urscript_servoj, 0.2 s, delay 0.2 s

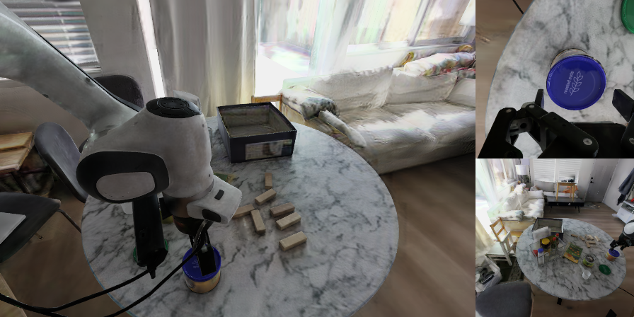R joints -21 12 -12 -135 7 150 -6, 435 -279 96, 1 -1 -100, 53 85 0, 88. Camera 237 -517 565, 66 47 -58, 58 -81 0
servoj([-0.3583, 0.2162, -0.2042, -2.3633, 0.1136, 2.6126, -0.1005])
rq_move(0)

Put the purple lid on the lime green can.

servoj([-0.3455, 0.2321, -0.2148, -2.3459, 0.1189, 2.5963, -0.1026])
